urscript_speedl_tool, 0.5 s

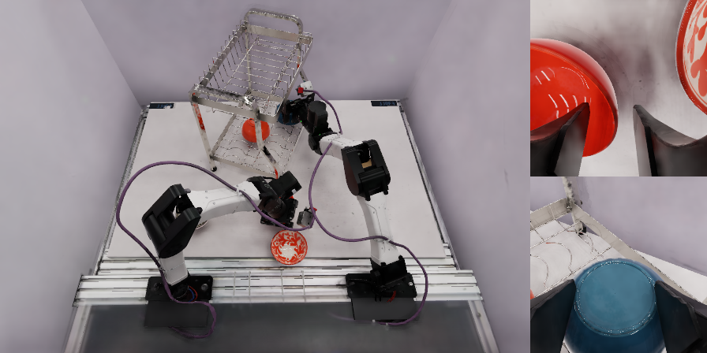R 74 822 819, -44 5 89, 90 0 45, 70. L 4 900 390, 27 96 11, -24 18 -95, 40. Camera 949, -2 86 52, 100 3 0

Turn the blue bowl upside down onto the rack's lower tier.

speedl(in_tool([0.000, 0.000, 0.000, 0.00, 0.00, 0.00]), a=5) # right
rq_move(167) # right
speedl(in_tool([0.000, 0.000, 0.000, 0.00, 0.00, 0.00]), a=5) # left
rq_move(136) # left
